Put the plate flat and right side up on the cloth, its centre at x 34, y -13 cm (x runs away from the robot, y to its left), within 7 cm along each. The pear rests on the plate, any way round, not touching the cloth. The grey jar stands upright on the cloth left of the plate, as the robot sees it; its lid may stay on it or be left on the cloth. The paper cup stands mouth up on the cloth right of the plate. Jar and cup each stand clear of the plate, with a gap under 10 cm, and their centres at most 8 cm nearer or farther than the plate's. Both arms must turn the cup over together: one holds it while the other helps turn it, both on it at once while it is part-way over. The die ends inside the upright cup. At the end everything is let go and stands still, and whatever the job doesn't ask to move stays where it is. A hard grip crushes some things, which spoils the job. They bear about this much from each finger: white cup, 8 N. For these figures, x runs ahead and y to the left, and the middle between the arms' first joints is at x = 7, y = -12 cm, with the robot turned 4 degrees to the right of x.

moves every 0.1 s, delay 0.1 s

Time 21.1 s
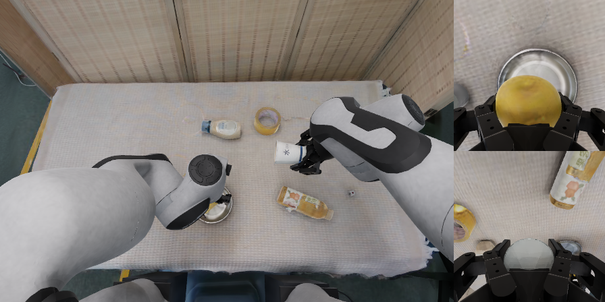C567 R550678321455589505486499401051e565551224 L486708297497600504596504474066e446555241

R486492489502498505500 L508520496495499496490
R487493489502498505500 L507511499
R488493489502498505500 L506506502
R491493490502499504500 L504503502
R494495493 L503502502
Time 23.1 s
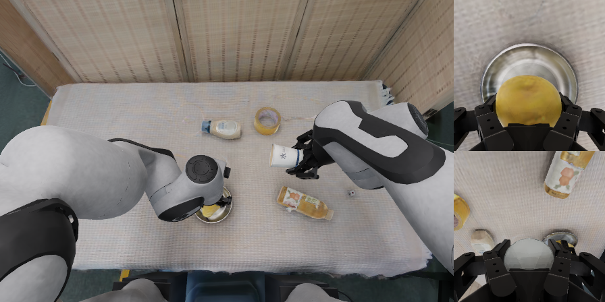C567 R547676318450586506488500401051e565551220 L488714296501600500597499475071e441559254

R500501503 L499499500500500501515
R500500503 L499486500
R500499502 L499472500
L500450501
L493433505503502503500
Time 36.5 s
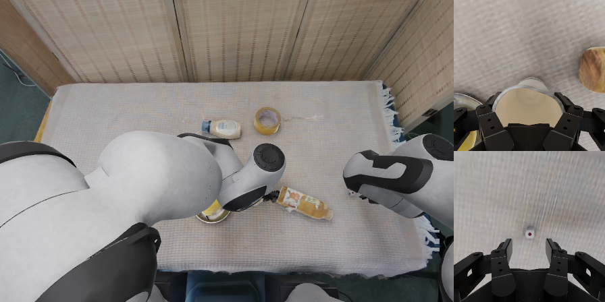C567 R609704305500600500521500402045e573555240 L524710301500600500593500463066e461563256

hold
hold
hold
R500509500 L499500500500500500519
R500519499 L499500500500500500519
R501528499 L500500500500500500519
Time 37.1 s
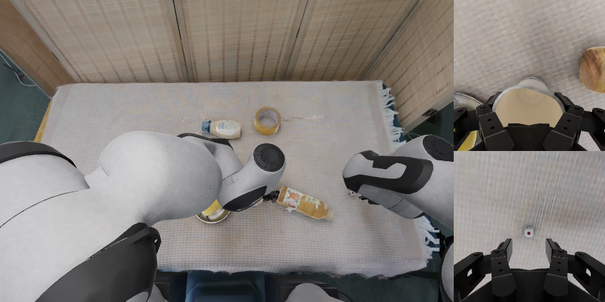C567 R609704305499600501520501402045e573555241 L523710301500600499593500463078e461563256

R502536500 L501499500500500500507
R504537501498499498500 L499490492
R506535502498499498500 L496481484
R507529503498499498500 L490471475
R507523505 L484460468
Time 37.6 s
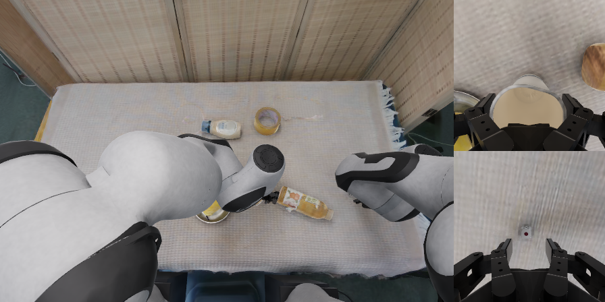C567 R607712303499600501520502402045e573557247 L523710299500600498593499463085e459562252

R507518507 L469446473
R507515508 L455436481
R507513508 L439433492504501500500
R507513508 L430433498504501500500
R507512508 L422443501504501500500
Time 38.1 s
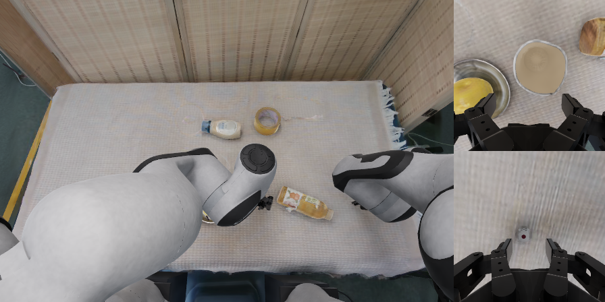C567 R608714303499600501520501402045e574558250 L511693293500600497593499464085e452554233

R507512508 L419452503504501500500
R507512508 L419461504503501499500
R507512508 L420467504
R506512506 L423470504501501497500
R504511503 L426471504501501497500
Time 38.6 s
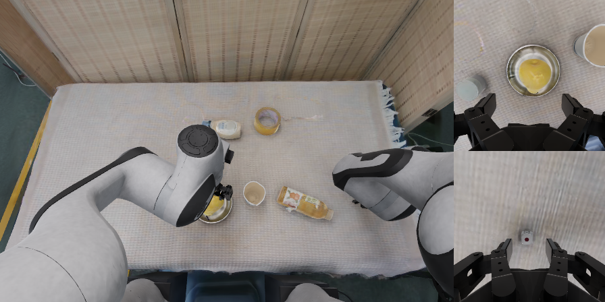C567 R609715305500600502521502402045e574559252 L481680297498600499593502464085e442552209

R502508500498500499460 L440475502502502497500
R501504499499500500460 L451478500502502498500
R499499499500500500460 L471485497502503499500
R499496500500500500473 L485490495502503500500
R498495500501500500485 L495494495502503500500
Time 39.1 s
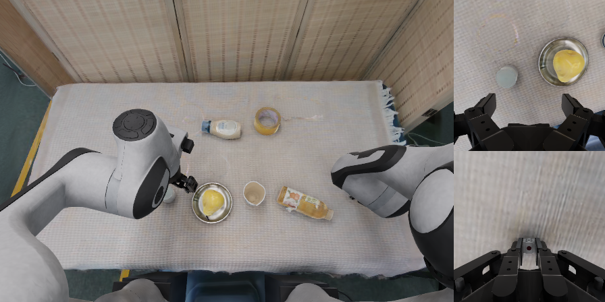C567 R610718305500600500521500402015e575561256 L463674299500600498594499466085e439553199

R498495500501500500485 L498495495502503500500
R498495499501500500485 L498495495502503500500
R498495499 L498495495502503500500
R498483499 L498495495502503500500
R497470498 L499496496
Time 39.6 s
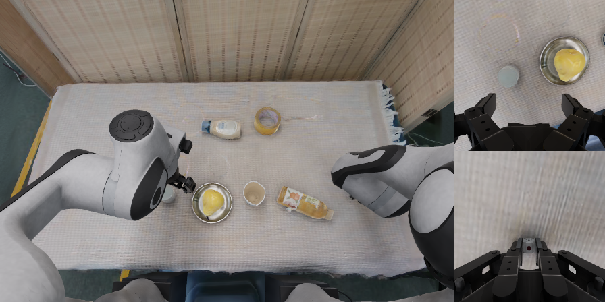C567 R610718306500600500521500402015e574560253 L463673299500600499593500464085e439554197

R492448497 L499497497
R486430495 L501499498
R464427492
R444430489 L502501501
R425450486 L502502501
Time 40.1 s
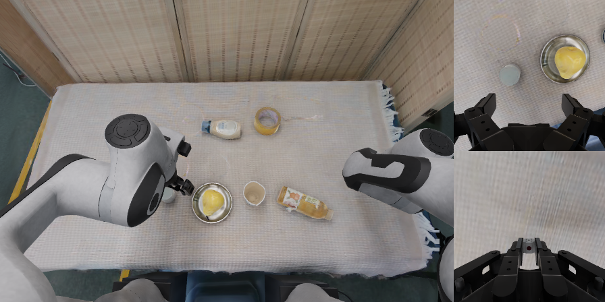C567 R606697308501600500522500402015e571554236 L462672298500600501593501463085e438555194

R414469485 L502501501
R410485484 L502501501
R412493485 L502501501
R415496486 L502501501
R417495487 L502501501
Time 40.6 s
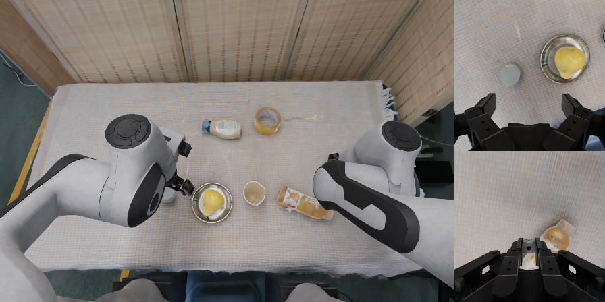C567 R576688306500600502522502403015e567551216 L462672298500600501593501463085e439555194

R417493488 L502501501
R417492488 L502501502
R417492488 L502501502
R418492489 L502501502
R425497491 L501501502
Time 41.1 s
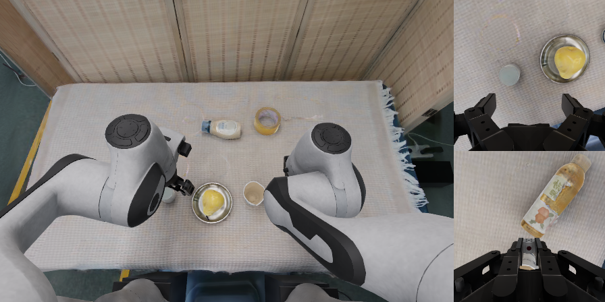C567 R541686302500600502523502403015e563551213 L462672298500600501593500463085e439555194

R432502494498502500490 L501501502
R454515497497502500490 L501501502
R471529499496503500490 L501501502
R486529502496503500490 L501500502
R493525503496503500490 L500500502
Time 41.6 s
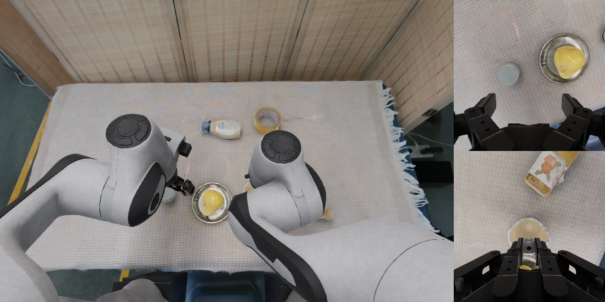C567 R524688300500600503523503403015e560551215 L463673298500600500593500463085e439555195

R495517503497503500490 L500499502
R495510504498503500490
R496506504
R496505504
R497505503
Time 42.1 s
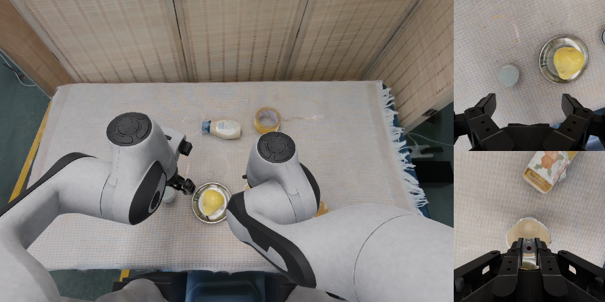C567 R524691300500600501522501402015e558551221 L463672298500600500593500463085e439554195

R498505501
R499504501
R499502500
hold
hold
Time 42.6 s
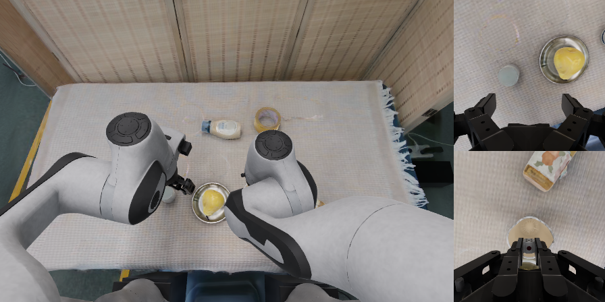C567 R523693301500600500521500402015e558551223 L463672298500600500593500463085e439554195

R500498500
R500498499
R501498499
R501498499
R501498499
R501498499
R501498499
R500505499
R500512498
R500519498
R501526496
R502530496
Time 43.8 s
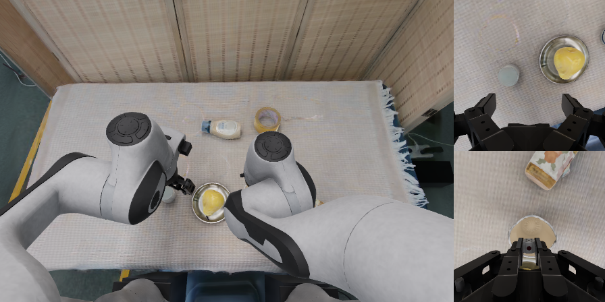C567 R522694301500600501521501402015e557552225 L463672298500600500593500463085e439554195

R503531497
R503531498
R504530499
R504523499
R504516500
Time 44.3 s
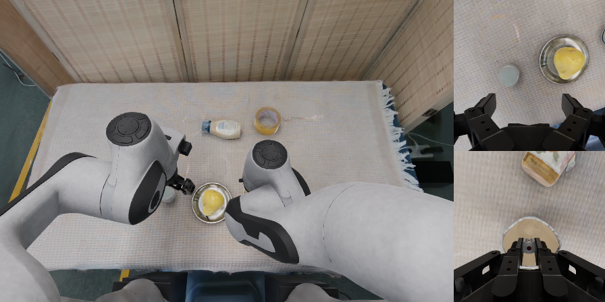C567 R522703300500600501520501402015e554553233 L463672298500600500593500463085e439554195

R504510501
R504506502
R504504502
R504504502
R503504502500499500514
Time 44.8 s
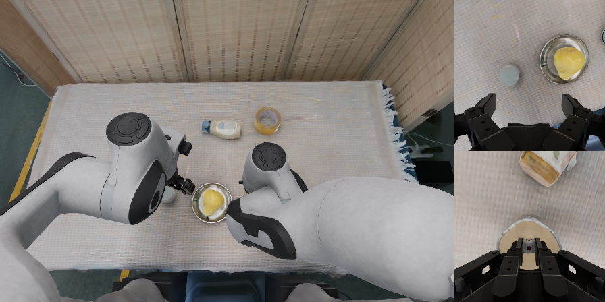C567 R522704300500600500521500402015e554553235 L463672298500600500593500463085e439554195

R502504501500499500505
R501504500500499500505
R500502500
R500491500
R500479500
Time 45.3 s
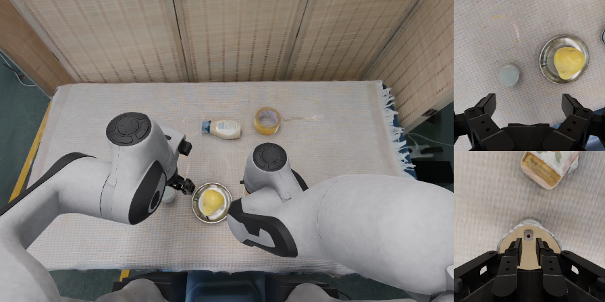C567 R523705300500600500521500402020e554553235 L463672298500600500593500463085e439554195

R500465500
R500453499
R500432498
R500416496
R499415494
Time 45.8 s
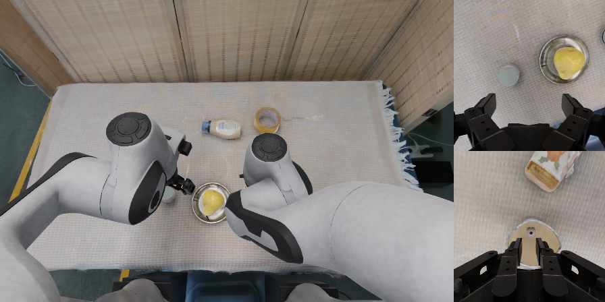C567 R523693303502600499520499402020e557552226 L463672298500600500593500463085e439554195

R498420491
R498445488500499503500
R497468487499499503500
R496486487498499503500
R495495488498499503500
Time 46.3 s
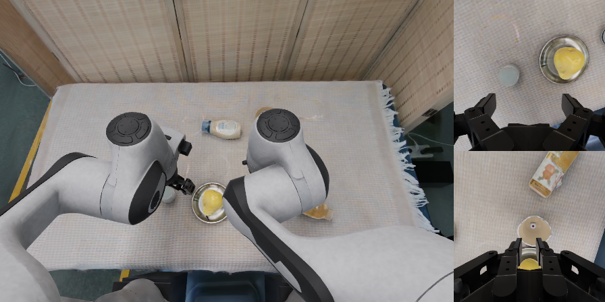C567 R524674303503600502520502402020e562551208 L463672298500600500593500463085e439554195

R495496489498498503500
R495496489498498503500
R495496490498499503500
R497495492
R499495495
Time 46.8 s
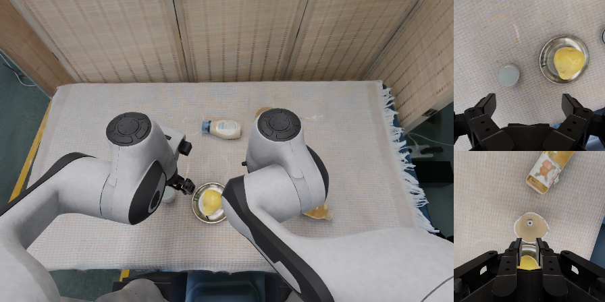C567 R522675301501600499521499402020e562552207 L463672298500600500593500463085e439554195

R501495497
R502497498
R502499498
R501501499
hold
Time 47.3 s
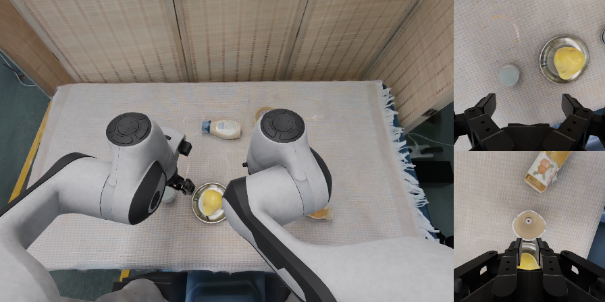C567 R523673300500600500521500402020e563552205 L463672298500600500593500463085e439554195

hold
R499501501
R499501502
R499501502
R499501502
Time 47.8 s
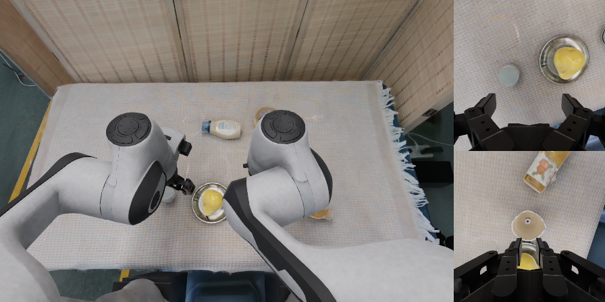C567 R523673300500600500521500402020e563552205 L463672298500600500593500463085e439554195

R499501502
R499501502
R499501502
R499501502
R499501502
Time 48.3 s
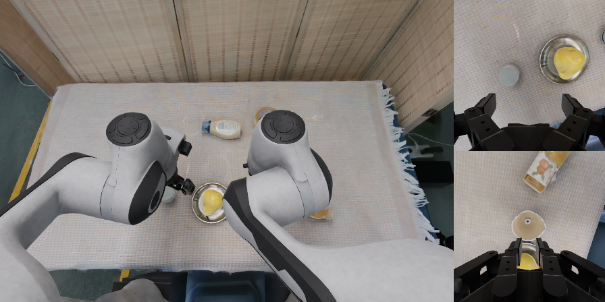C567 R523673300500600500521500402020e563552205 L463672298500600500593500463085e439554195

R499501502
R499501502
R499501502
hold
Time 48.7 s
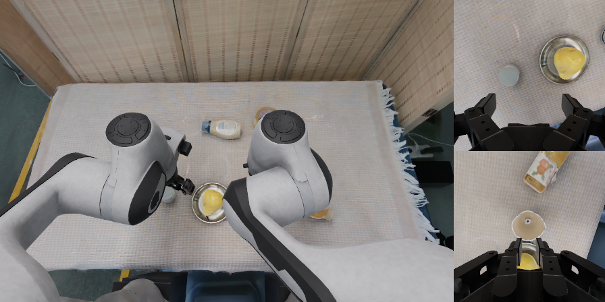C567 R523673300500600500521500402020e563552205 L463672298500600500593500463085e439554195

done
